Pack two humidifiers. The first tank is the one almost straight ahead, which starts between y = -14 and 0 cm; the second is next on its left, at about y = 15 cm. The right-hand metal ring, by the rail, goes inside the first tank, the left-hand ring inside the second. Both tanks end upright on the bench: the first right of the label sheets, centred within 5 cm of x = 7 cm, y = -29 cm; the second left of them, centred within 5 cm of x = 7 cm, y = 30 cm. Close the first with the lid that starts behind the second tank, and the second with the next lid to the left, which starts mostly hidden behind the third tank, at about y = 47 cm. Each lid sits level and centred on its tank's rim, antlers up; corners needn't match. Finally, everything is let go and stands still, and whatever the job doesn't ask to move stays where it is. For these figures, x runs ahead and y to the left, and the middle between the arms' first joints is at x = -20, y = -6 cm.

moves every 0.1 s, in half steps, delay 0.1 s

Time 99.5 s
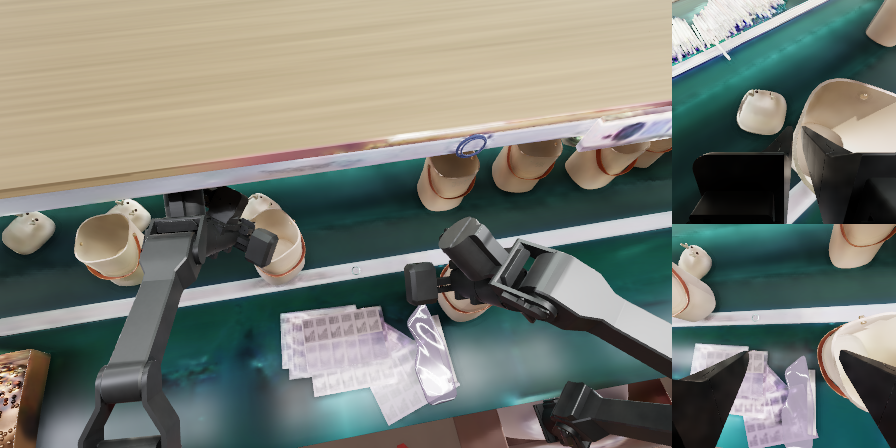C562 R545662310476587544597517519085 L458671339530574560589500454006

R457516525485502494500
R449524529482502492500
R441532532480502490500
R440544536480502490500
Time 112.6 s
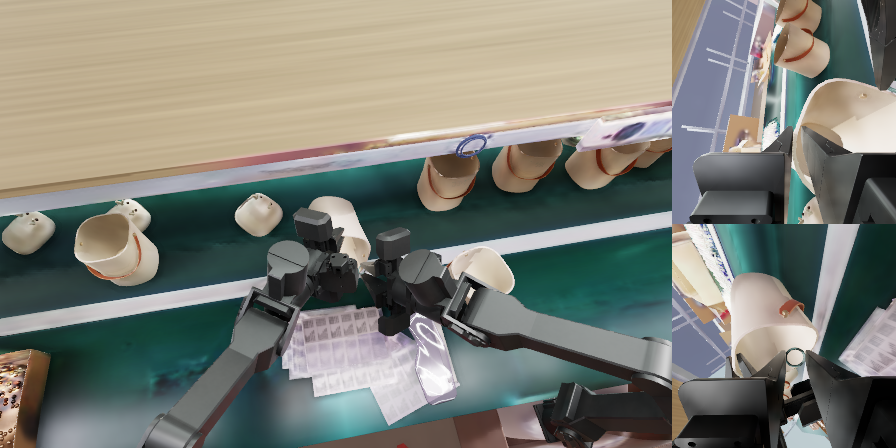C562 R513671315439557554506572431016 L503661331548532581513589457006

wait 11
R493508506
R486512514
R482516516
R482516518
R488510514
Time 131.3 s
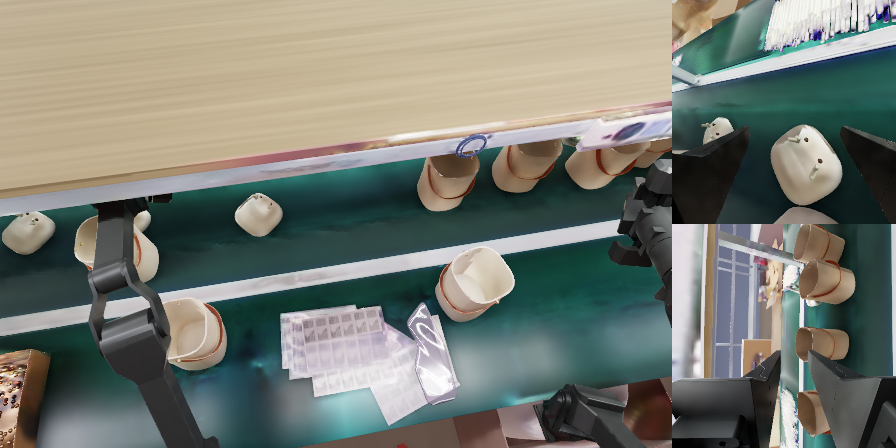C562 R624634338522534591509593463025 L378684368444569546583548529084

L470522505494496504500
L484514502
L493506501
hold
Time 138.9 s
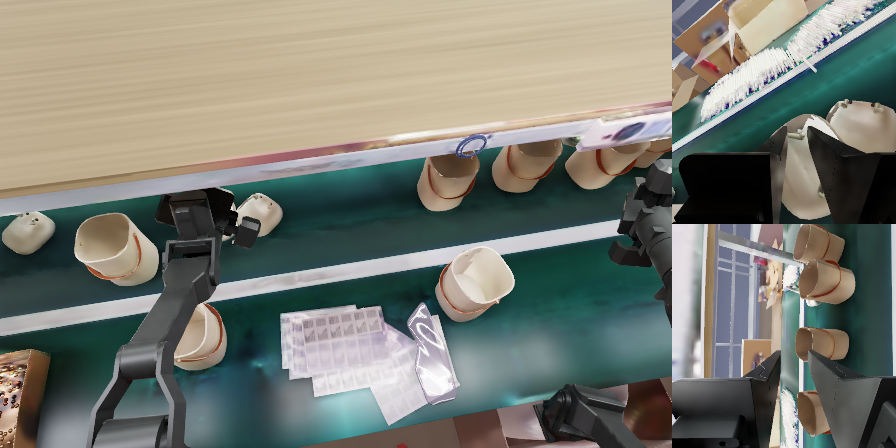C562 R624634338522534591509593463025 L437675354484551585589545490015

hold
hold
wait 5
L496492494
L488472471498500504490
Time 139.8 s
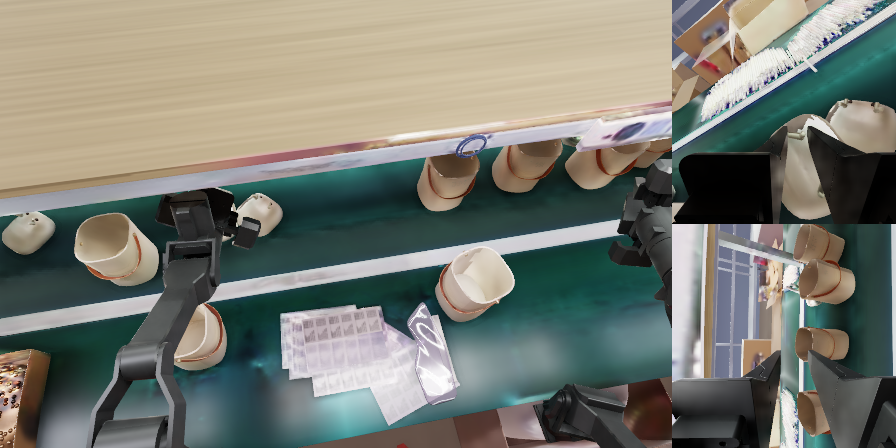C562 R624634338522534591509593463025 L436675353484551585589545490015

L477446441494500508490
L471430412490502513490
L472424389489502515490
L474430375489500515490
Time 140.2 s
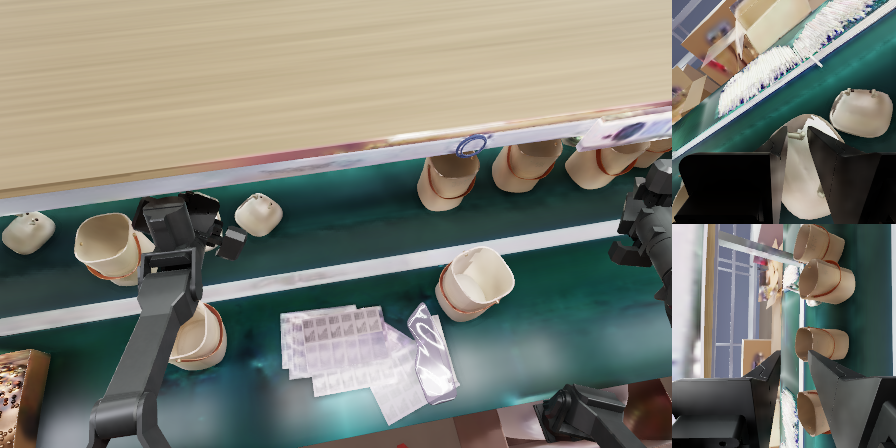C562 R624634338522534591509593463025 L432663340481553583586550488015

L483444369488500514490
L490458379488502512490
L495472403492502510490
L497488438495500507490
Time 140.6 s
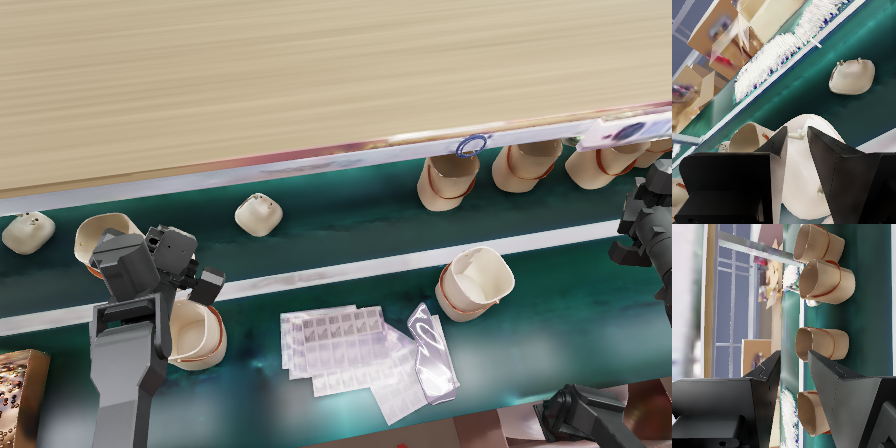C562 R624634338522534591509593463025 L428651316477557579580557483015

L500496474
L500500496
hold
hold
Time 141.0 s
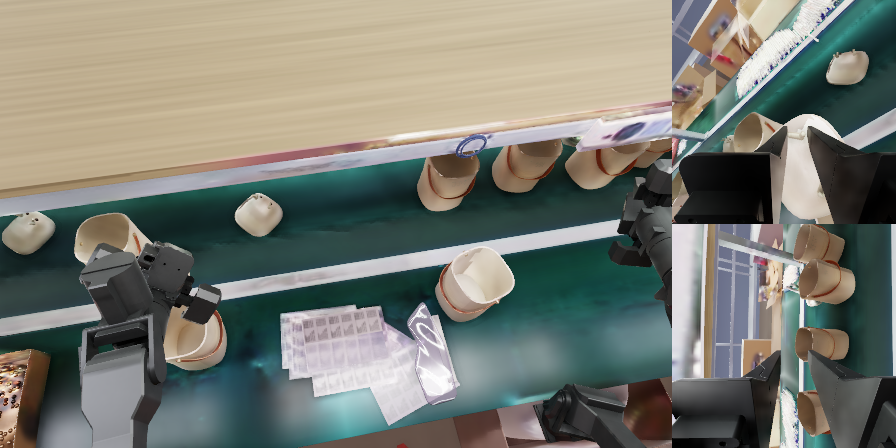C562 R624634338522534591509593463025 L428650311476558578579558482015

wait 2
L498502488496500498490
L493506460490500498490
L490512424480500496490
L494516400474500496490
L503518393474500494490
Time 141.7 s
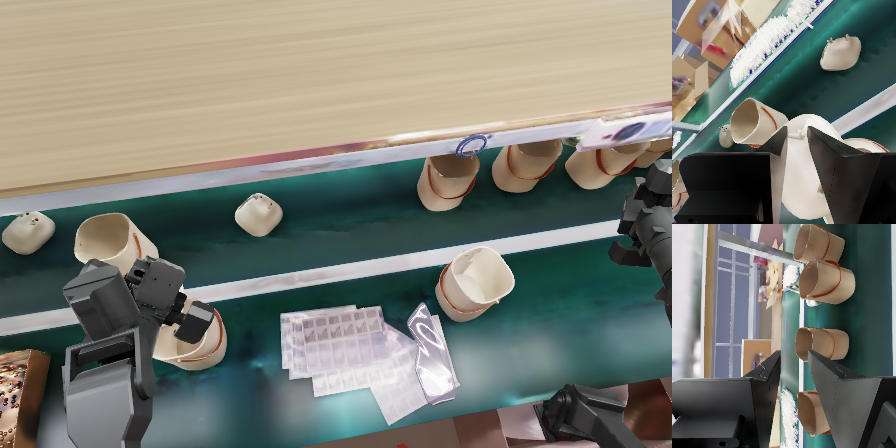C562 R624634338522534591509593463025 L427651300476565572581555477015

L509516406479500493490
L510510439487500495490
L504504474494500498490
L500500494
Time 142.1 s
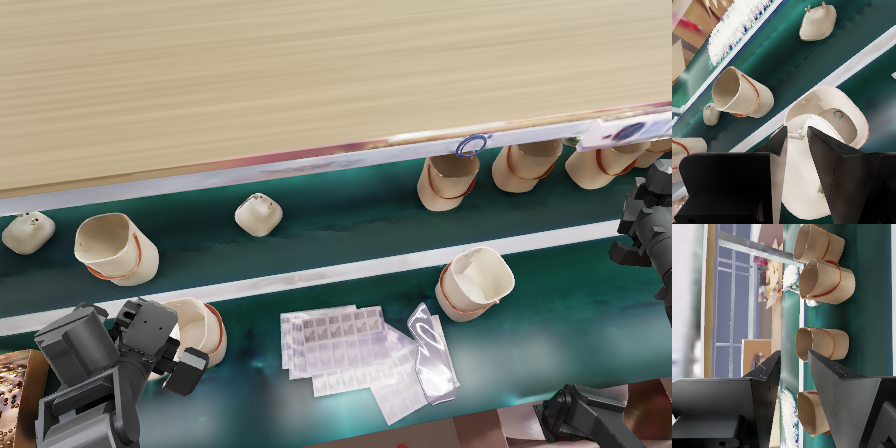C562 R624634338522534591509593463025 L428654285479574563583548471015

hold
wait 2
L507504514
L523510544
L540516564501502498490
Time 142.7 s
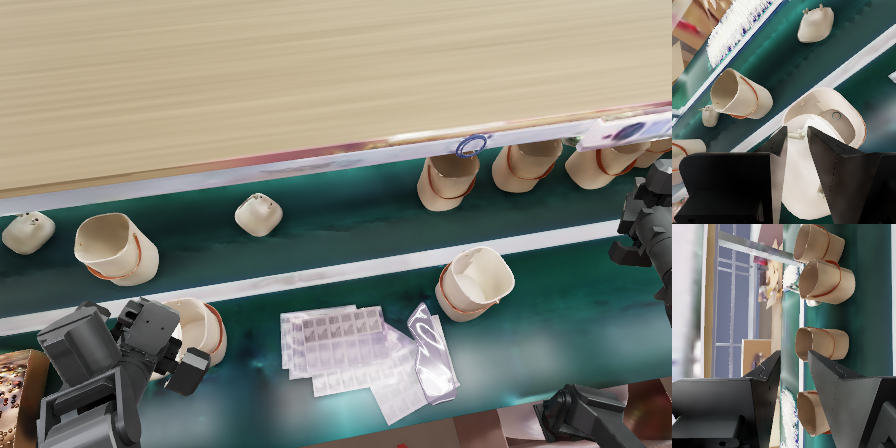C562 R624634338522534591509593463025 L430654286480574564582548470015

L538514555
L520506526
L504502506
hold
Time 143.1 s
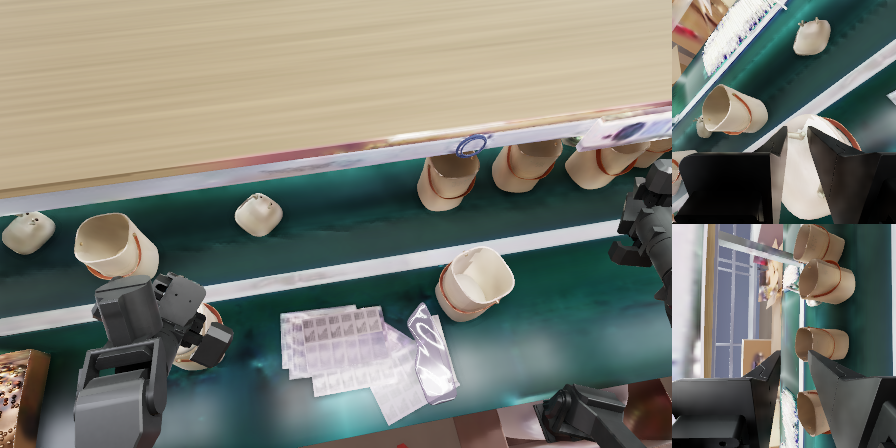C562 R624634338522534591509593463025 L435656295480574564582548470015

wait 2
L500504500
L500508500
L500506500
L500506500
L499508502
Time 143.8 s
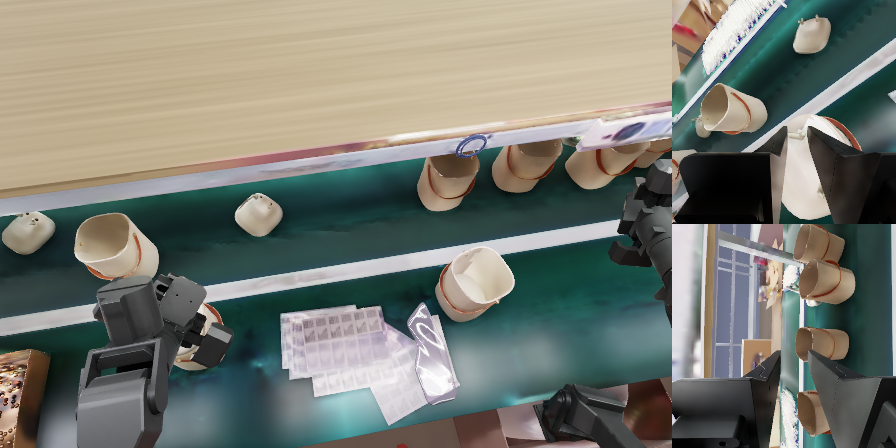C562 R624634338522534591509593463025 L435657295480574564582548470015

L500506500
L500506500
L500506500
L500508500
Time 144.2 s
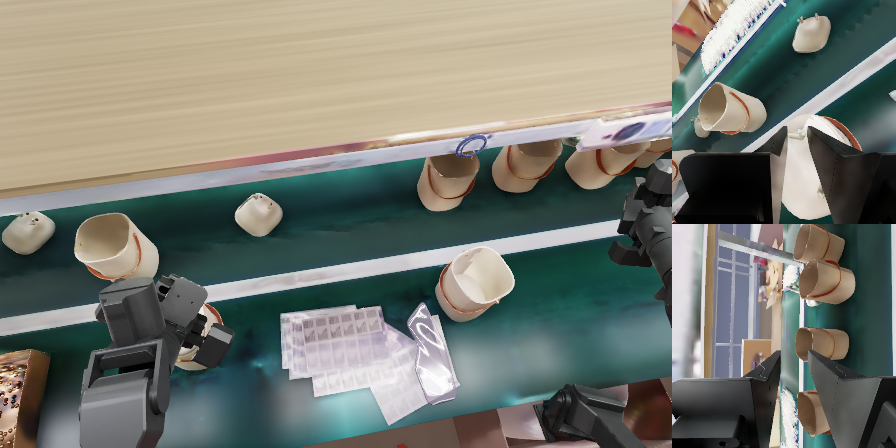C562 R624634338522534591509593463025 L435659295480574564582548470015

L500504500
L500506500
L500508500
L500508500
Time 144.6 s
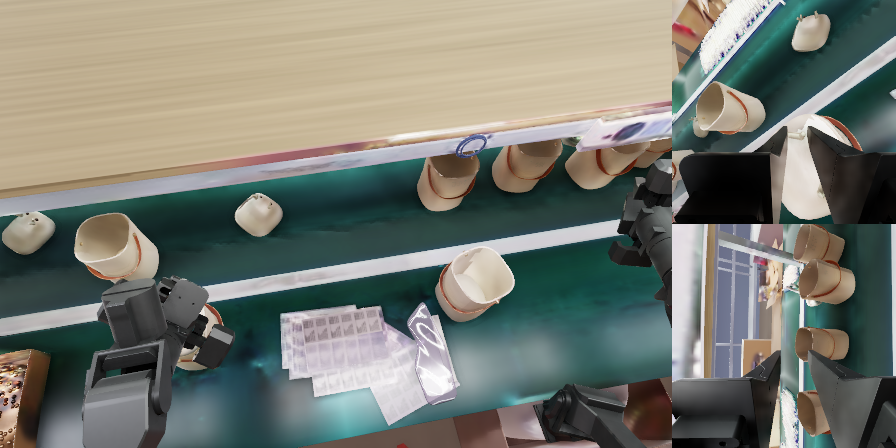C562 R624634338522534591509593463025 L435660295480574564582548470015

L500508500
L500500500
L500500500
hold
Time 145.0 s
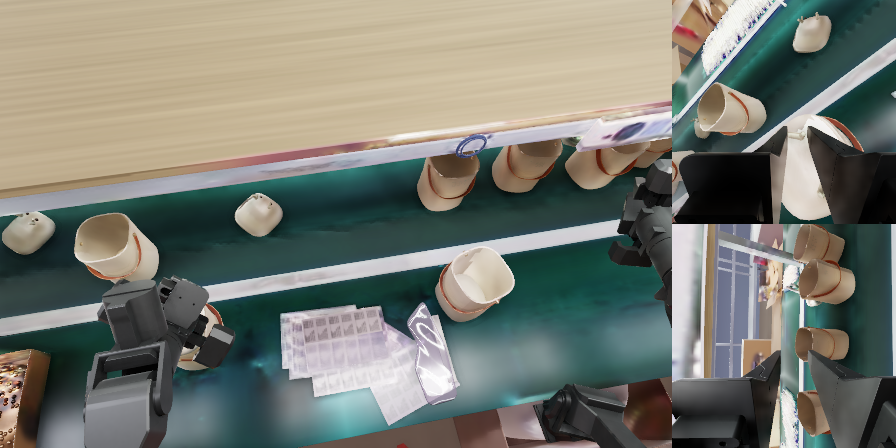C562 R624634338522534591509593463025 L435660295480574564582548470015

hold
L500502500500500500515
L500502500500500500515
L500502500500500500513
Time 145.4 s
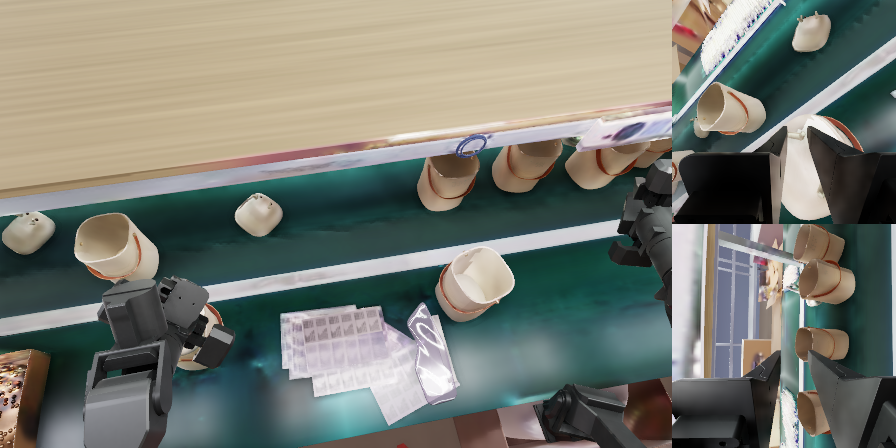C562 R624634338522534591509593463025 L435660295480574564582548470023

hold
hold
hold
hold
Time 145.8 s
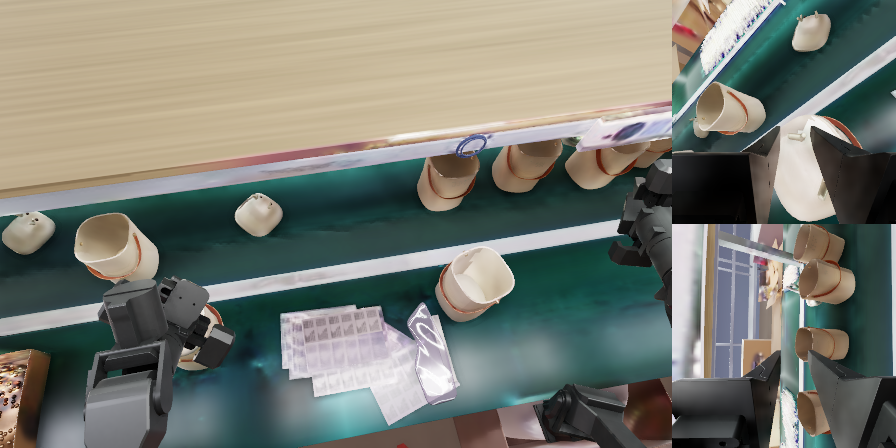C562 R624634338522534591509593463025 L435660295480574564582548470027

L505490498
L510480496
L515466489500500500540
L518458484500500500540
L503452477500500500540
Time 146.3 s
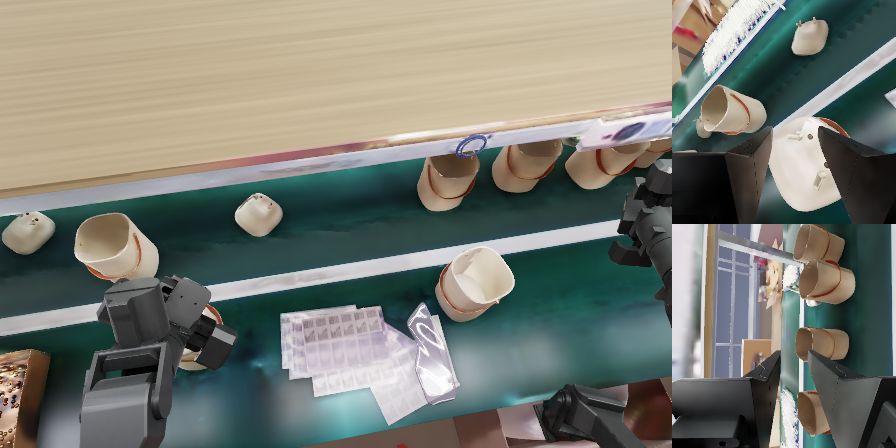C562 R624634338522534591509593463025 L437655294480574564582548470052

L489448474500500500522
L490470483500500500509
L499490493
hold
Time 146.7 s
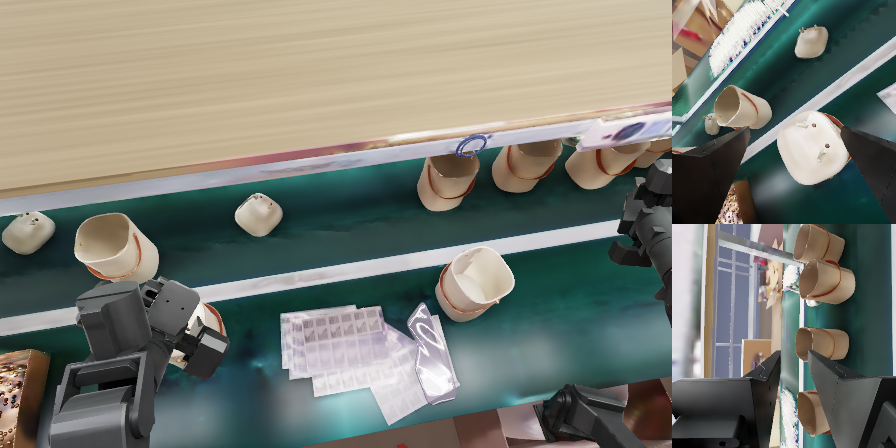C562 R624634338522534591509593463025 L437648290480574564582548470084

hold
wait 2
L502504512501500498500
L509514545500504494500
L520532586499508487500
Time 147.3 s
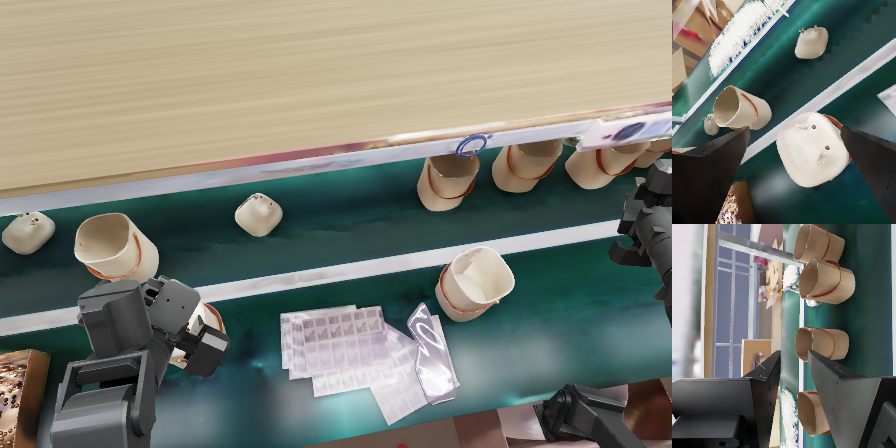C562 R624634338522534591509593463025 L437648292481574565582548470084

L530552614498510480500
L538568626497512477500
L544580622497512477500
L546582608498510480500
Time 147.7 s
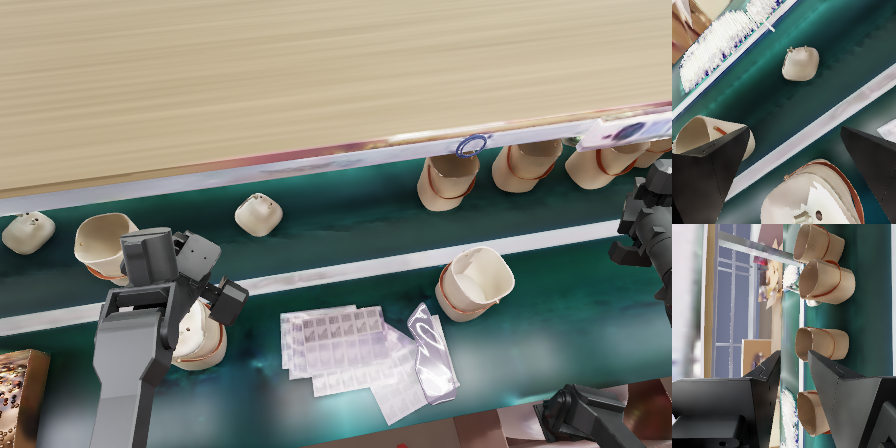C562 R624634338522534591509593463025 L443660314495577564586536463084

L540572581498508484500
L526550547498506490500
L512520518
L503504503
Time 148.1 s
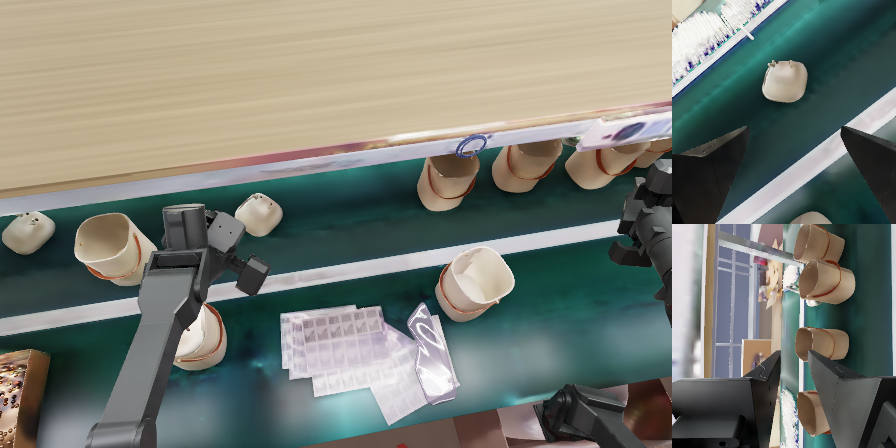C562 R624634338522534591509593463025 L450673328506578562587527459084

hold
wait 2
L502504512501500498500
L509508541504498495500
L520518578510498491500
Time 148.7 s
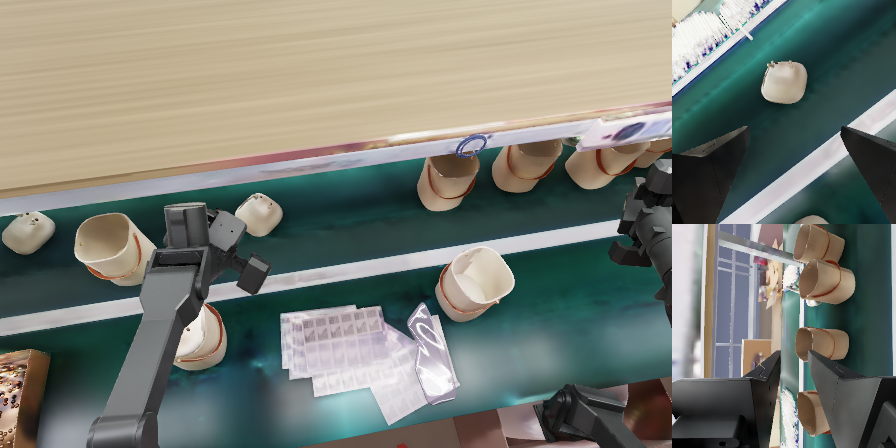C562 R624634338522534591509593463025 L450673330506578563587526459084

L532528606514498488500
L539540620515498485500
L544548618515498485500
L544554603512498486500
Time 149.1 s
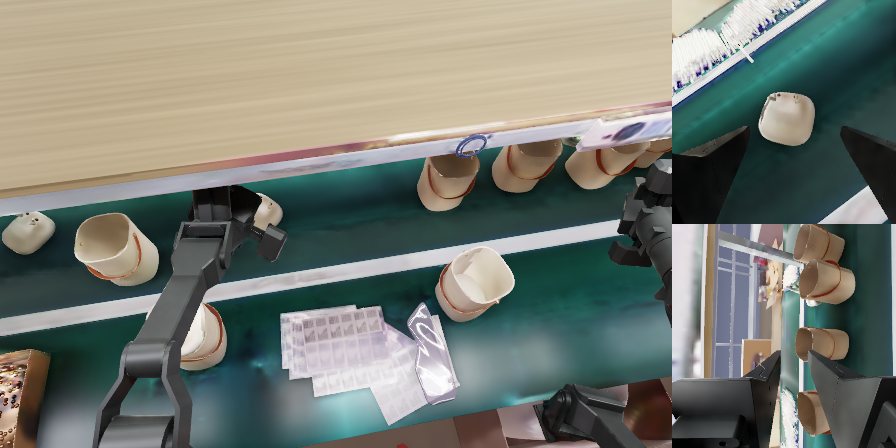C562 R624634338522534591509593463025 L457681350511571569590522463084

L539546579510500487500
L525530549506500492500
L509510519
L503500503
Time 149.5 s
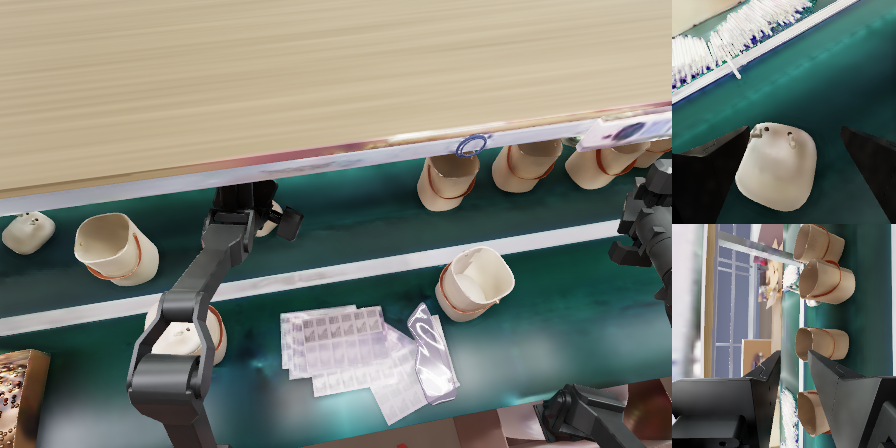C562 R624634338522534591509593463025 L463689364516566573592517464084

hold
hold
hold
L498502499500500500460
L499508497500500500460
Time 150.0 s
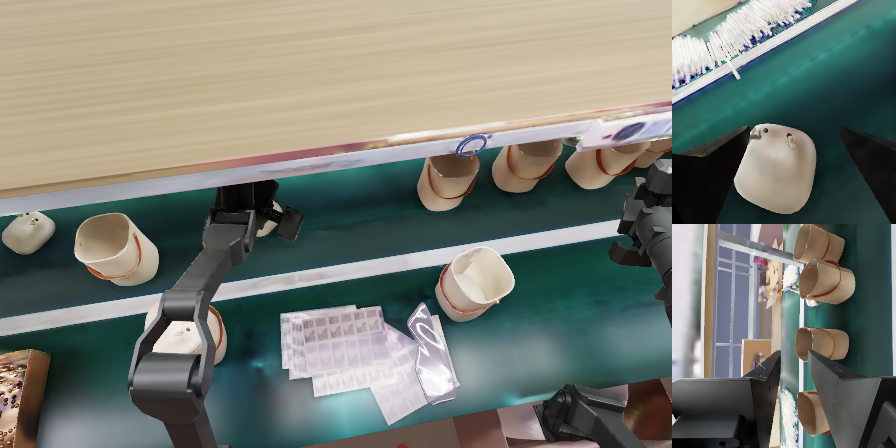C562 R624634338522534591509593463025 L463689364516566573592517464078

L496508498500500500460
L496510498500500500470
L496510498500500500492
L499508497
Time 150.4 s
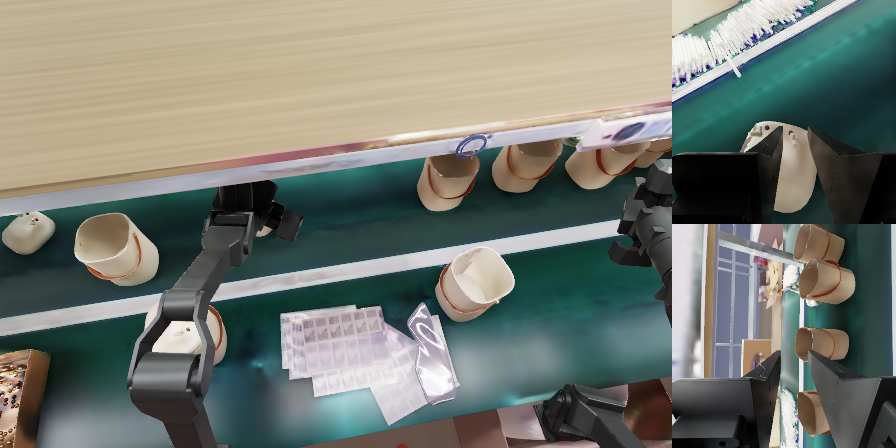C562 R624634338522534591509593463025 L463691364516566574592518465020

L499506497
L498508499
L496510498
L496510498
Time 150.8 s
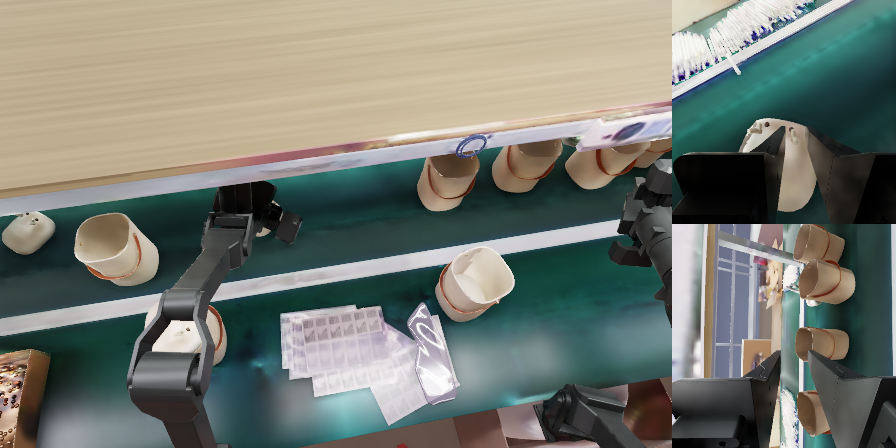C562 R624634338522534591509593463025 L462692363516566574592518465018

L497510497
L498506499
L499506502
L502506505
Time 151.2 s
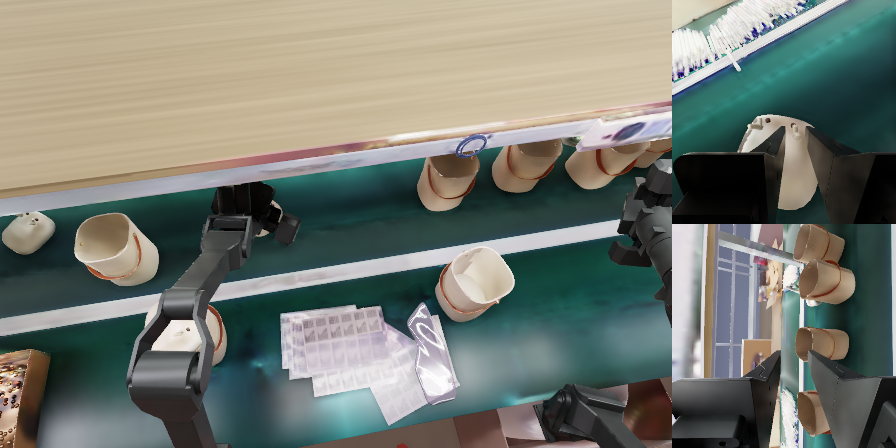C562 R624634338522534591509593463025 L461693363516566574592517465018

L503508508
L501508507
L501506507
L501506507
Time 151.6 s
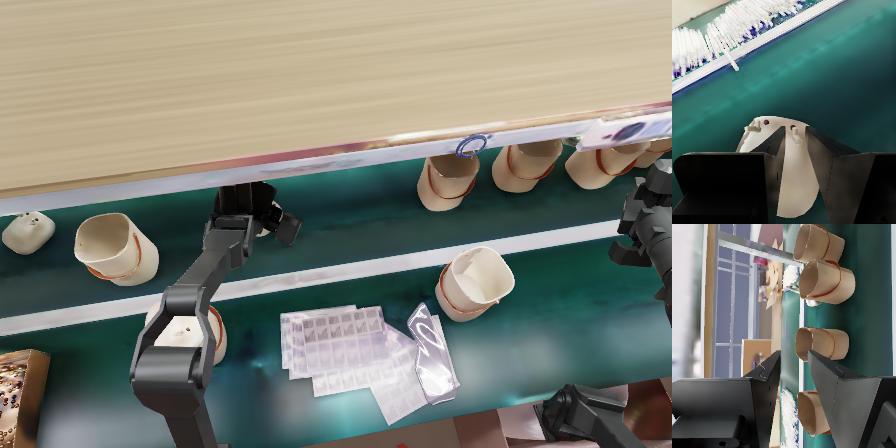C562 R624634338522534591509593463025 L462695364516566573592517465018

L501506507
L502504505
L501504503500500500481
L499502502500500500481
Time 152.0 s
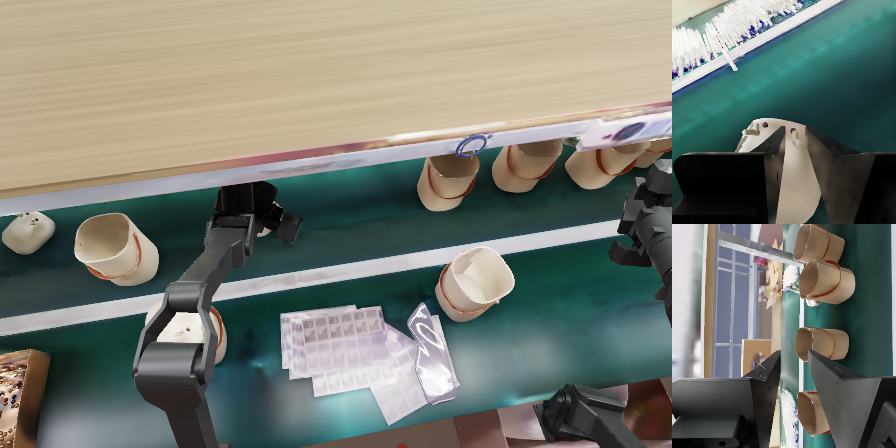C562 R624634338522534591509593463025 L462696365516566573592517464012

L500502500500500500494
L500500500500500500495
L500500500498500499495
L500500500500500500495
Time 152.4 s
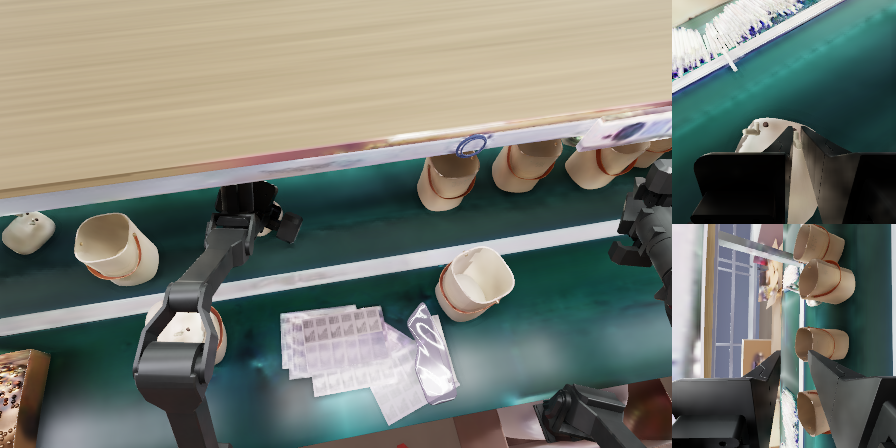C562 R624634338522534591509593463025 L462696365516566573592517464005

L500498500
L500494500
L500492500
L500492500
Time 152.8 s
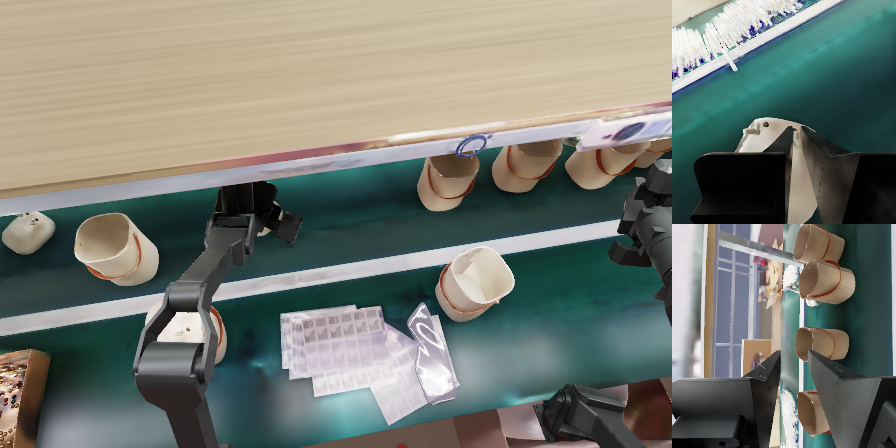C562 R624634338522534591509593463025 L462695365516566573592517464005

L500492500
L501490498
L501486498
L500486500
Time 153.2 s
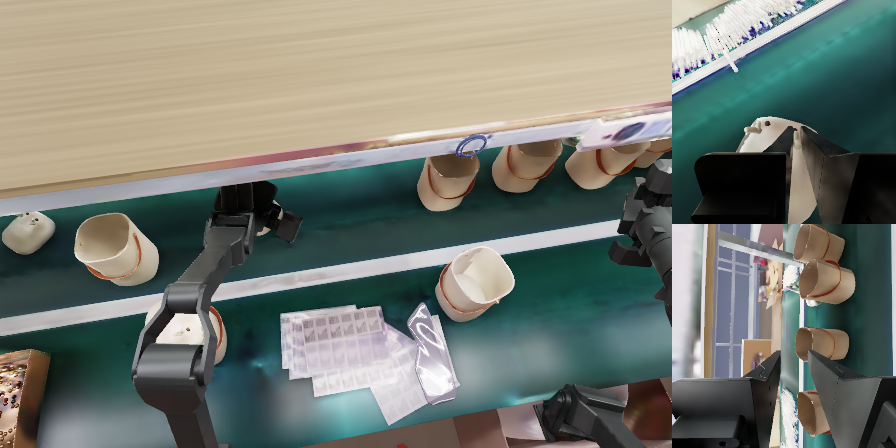C562 R624634338522534591509593463025 L462694365516566573592517464005

L500488500
L500488500
L500488500
L500490500
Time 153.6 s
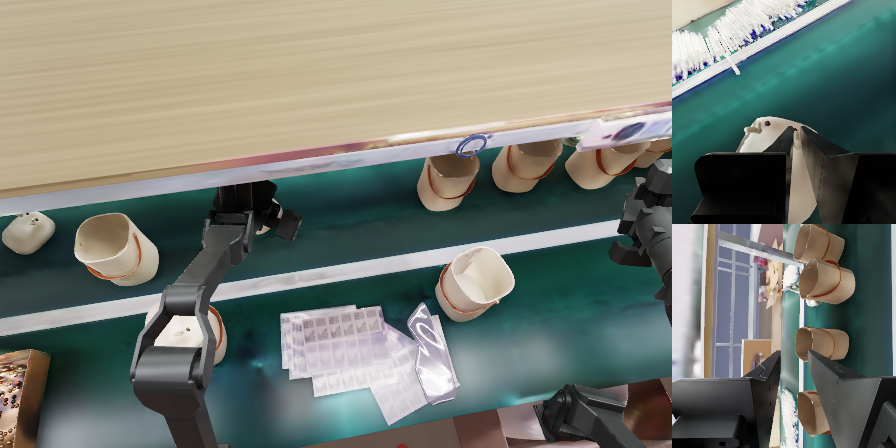C562 R624634338522534591509593463025 L462692365516566573592517464005

L500494500
hold
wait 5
L515492500
L556476495499502502495
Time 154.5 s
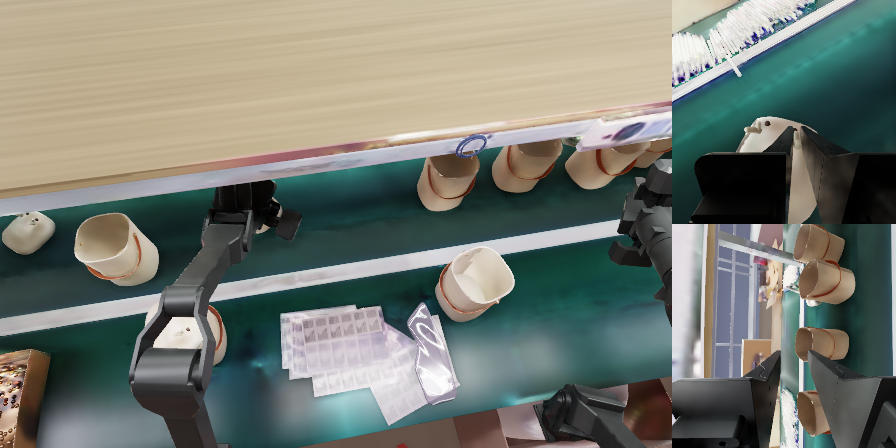C562 R624634338522534591509593463025 L462691365516566573592517464005

L608454486502504501495
L647436470506506502495
L663426453508508501495
L662422439509506499495
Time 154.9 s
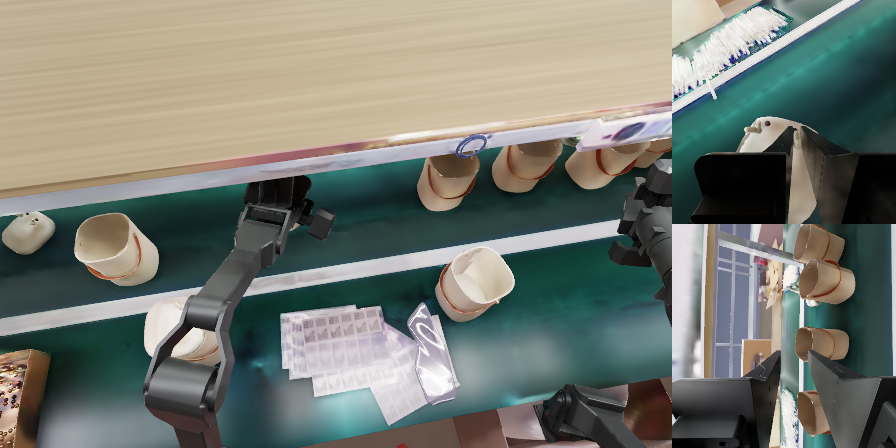C562 R624634338522534591509593463025 L485682361517565574590520461005

L644426434508506497495
L612440438506504496495
L565462458
L525486482
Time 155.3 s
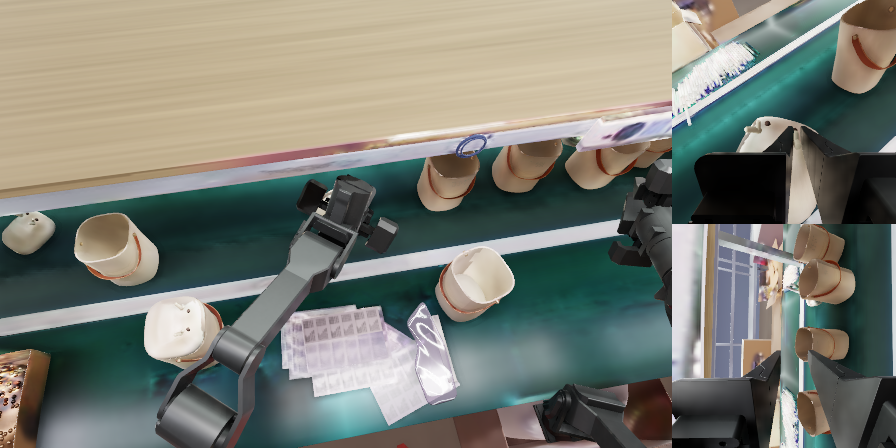C562 R624634338522534591509593463025 L511668349521561577589521459005

L503496499
hold
hold
hold
